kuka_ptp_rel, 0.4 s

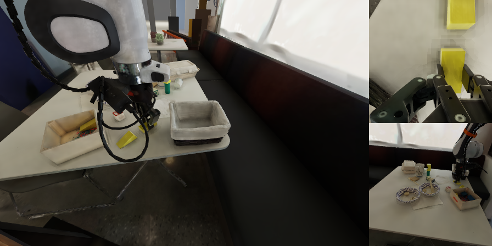R joints -22 32 -9 -127 12 158 -16, 451 -284 26, -1 1 -100, 43 90 1, 29. Camera 191 -487 329, 70 18 -69, 27 -96 3

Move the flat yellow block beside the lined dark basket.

PTP_REL {A1 -0.21, A2 1.19, A3 0.24, A4 0.45, A5 0.51, A6 0.73, A7 -0.24}
GRIP(0.3)
